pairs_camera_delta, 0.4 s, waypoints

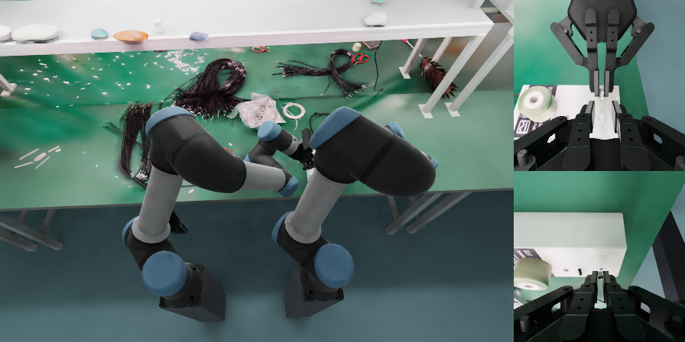R 294 -30 1137, -70 38 60, 1 85 -53, 7. L 241 -36 1122, 71 37 60, 1 84 -54, 21. Camera 1049, -1 -53 -85

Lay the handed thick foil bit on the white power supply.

R: position x=-1 y=+6 z=+6 rotation rx=-0.4 ry=-0.2 rz=+0.2 grip=-7 | L: position x=-2 y=-1 z=-1 rotation rx=+0.0 ry=+0.1 rz=+0.0 grip=+1
